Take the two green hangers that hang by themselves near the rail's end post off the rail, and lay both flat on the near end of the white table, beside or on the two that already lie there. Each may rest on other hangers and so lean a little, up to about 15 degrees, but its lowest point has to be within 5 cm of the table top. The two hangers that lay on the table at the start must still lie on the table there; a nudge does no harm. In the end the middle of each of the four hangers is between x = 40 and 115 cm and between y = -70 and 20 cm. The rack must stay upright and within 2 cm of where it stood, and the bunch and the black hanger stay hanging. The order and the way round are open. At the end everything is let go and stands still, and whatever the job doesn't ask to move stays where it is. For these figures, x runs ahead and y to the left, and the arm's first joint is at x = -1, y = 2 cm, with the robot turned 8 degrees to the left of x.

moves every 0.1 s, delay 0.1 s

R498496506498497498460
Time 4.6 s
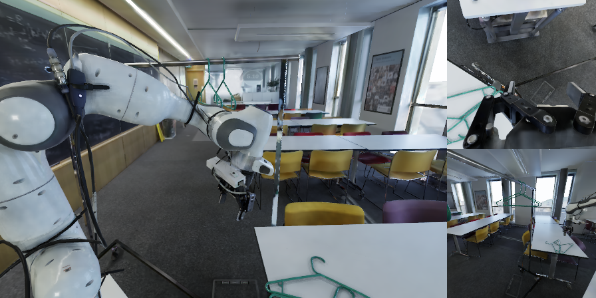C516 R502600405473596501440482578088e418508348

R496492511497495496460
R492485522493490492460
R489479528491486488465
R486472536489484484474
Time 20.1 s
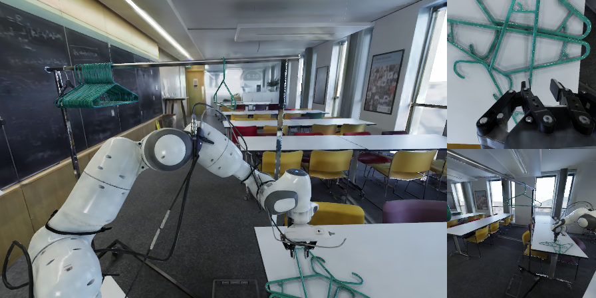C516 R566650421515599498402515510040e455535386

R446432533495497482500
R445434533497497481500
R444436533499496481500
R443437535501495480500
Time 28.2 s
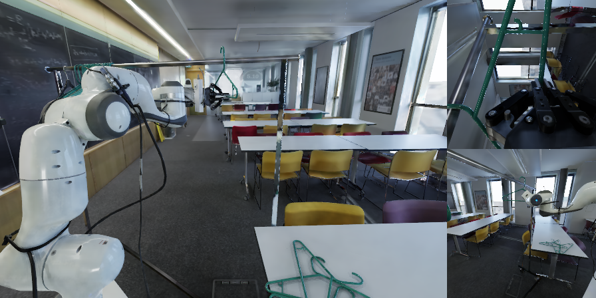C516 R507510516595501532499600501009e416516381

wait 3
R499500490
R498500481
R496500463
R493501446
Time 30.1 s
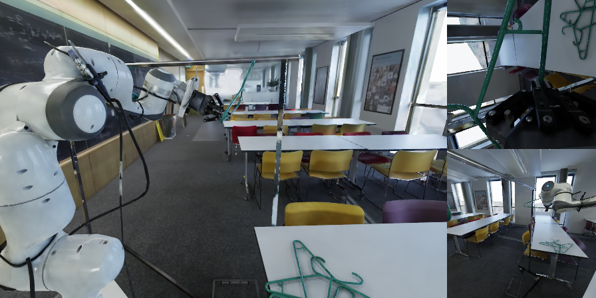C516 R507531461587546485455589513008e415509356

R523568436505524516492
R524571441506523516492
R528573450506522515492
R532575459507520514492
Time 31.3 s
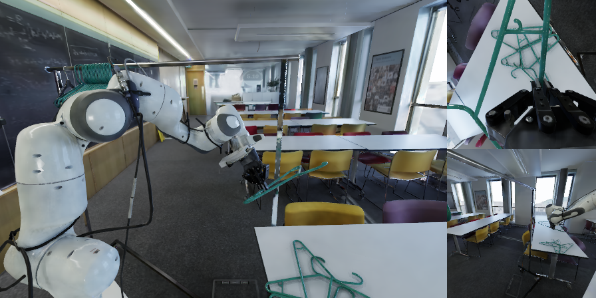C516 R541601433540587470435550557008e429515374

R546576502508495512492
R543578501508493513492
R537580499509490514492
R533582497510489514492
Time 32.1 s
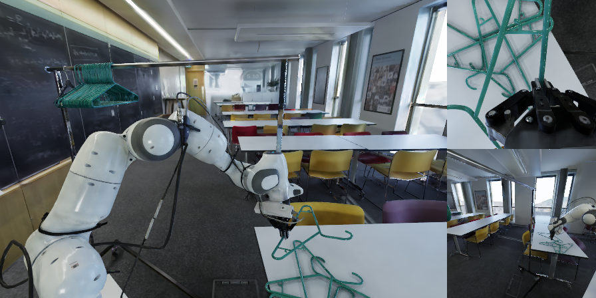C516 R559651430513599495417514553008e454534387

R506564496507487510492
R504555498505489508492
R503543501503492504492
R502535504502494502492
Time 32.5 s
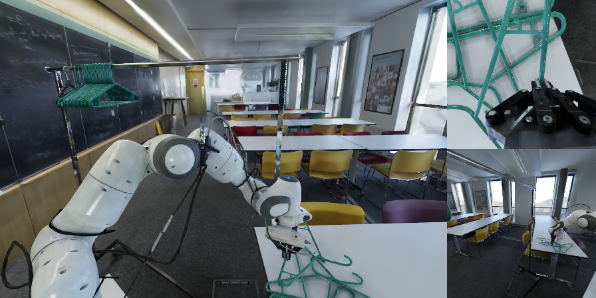C516 R560668427504600501412503547008e463542386

R501526505501496500492
R500520505501496500492
R500513503501497500492
R501508501500497500492
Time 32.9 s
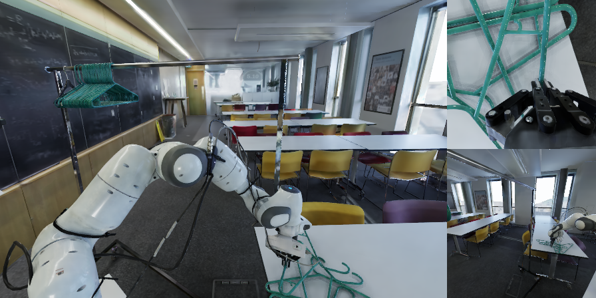C516 R560676428503600502411502545008e467547387

R501504500500497500532
R501502500500497500532
R500502500500497500531
R499502499500497500522
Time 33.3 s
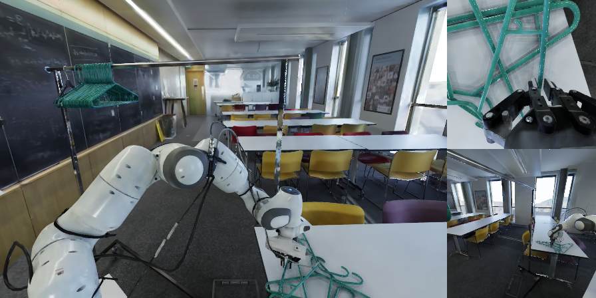C516 R561677428503600502411502545023e467548388

R499503499500497500513
R498503499
R499502499
hold
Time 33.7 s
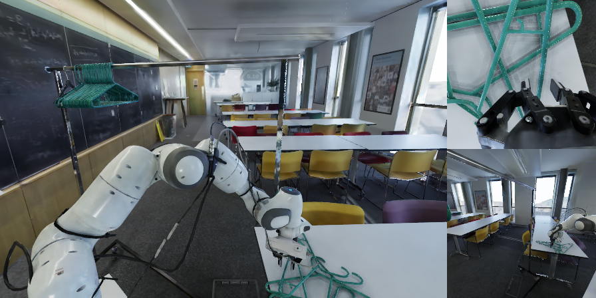C516 R561678428503600502410502544041e467548388

hold
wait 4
R498484500
R498469499
R498446499
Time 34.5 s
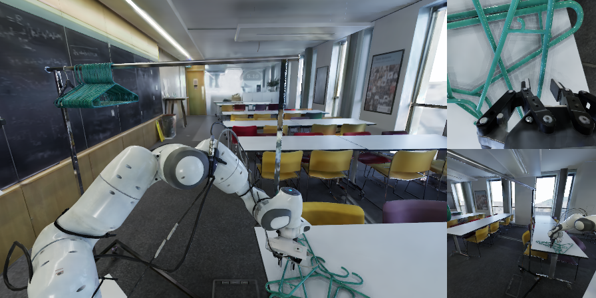C516 R561677428503600502410502543041e467548387

R495427497
R492439494
R490458491497500502500
R488481489496500502500
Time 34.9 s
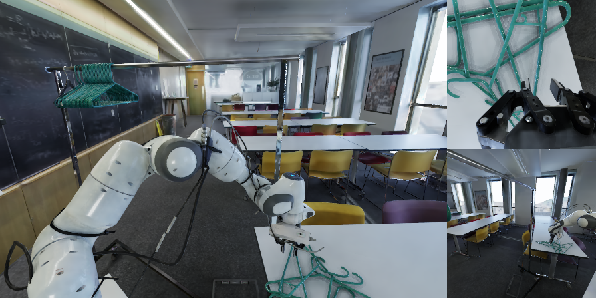C516 R563661431505600506410502543041e464542385

R488496489495500502500
R490500489495500502500
R492498491495500502500
R494496493496500501500
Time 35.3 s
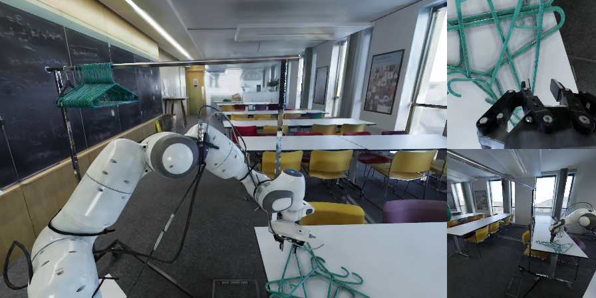C516 R561660429503600504410501543041e462539384

R496495496
R497495498
R498496499
R499498499
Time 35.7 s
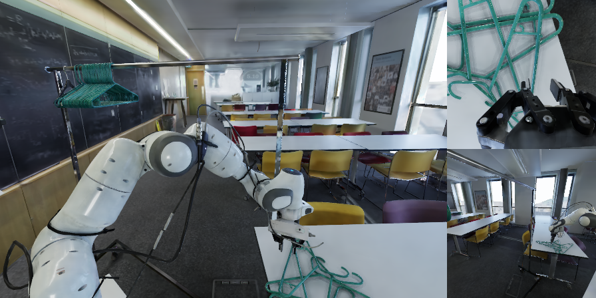C516 R560659428503600502409502542041e462539384

hold
hold
hold
hold
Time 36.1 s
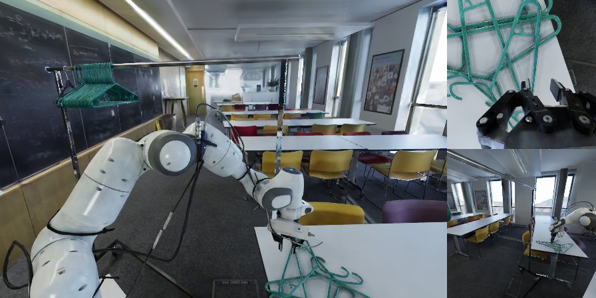C516 R560658428502600502410502543041e461538384

hold
hold
hold
hold
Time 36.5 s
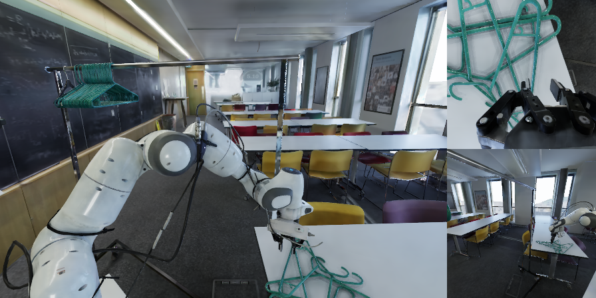C516 R560658428502600502410501543041e461538384

hold
hold
hold
hold
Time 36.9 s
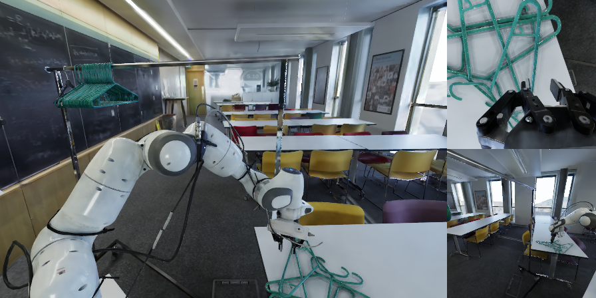C516 R560658428502600502410501543041e461538384

hold
hold
hold
hold
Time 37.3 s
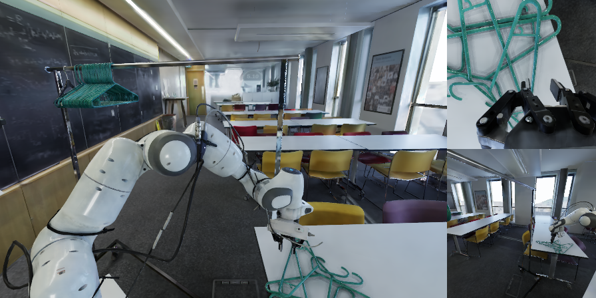C516 R560658428502600502410501543041e461538384

done
